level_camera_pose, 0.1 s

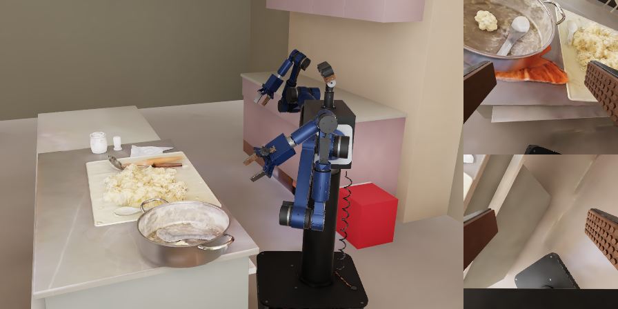R 154 644 2593, -56 83 0, 54 37 75, 75. L 58 637 1566, -79 61 2, -27 -38 89, 75. Base. Camera 863, 0 34 94, 100 0 0
R538661898444583500554537575075 L515659642421561502473462589075 B500500500

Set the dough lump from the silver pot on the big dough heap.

R538661898444583499554537575075 B509496491
